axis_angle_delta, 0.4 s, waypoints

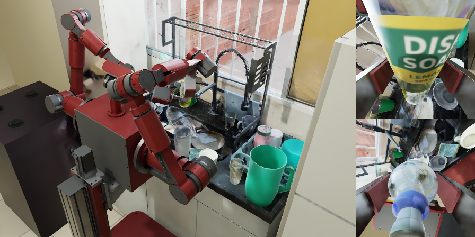R 342 -86 446, 44 42 -80, -61 -51 -60, 60. L 363 -54 397, 64 -68 -36, -73 -40 -55, 60. Camera -634 -850 1125, 63 53 -56, 64 -76 0

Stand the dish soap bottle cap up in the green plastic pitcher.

right position: 0.0 0.1 0.0; rotation: 0.14 -0.86 -0.48 0.9; gripper: 4.5
left position: 0.0 0.0 0.0; rotation: 0.12 -0.93 -0.36 0.1; gripper: 8.5
